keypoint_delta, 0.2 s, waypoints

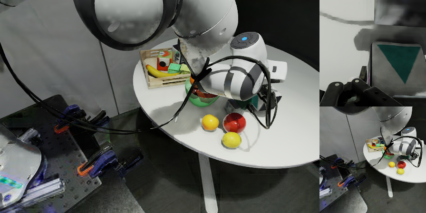R 422 465 499, 56 80 19, -30 -2 95, 88. Camera 509, 1 72 69, 100 -1 0

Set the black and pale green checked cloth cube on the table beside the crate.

R471449491498502493498502503
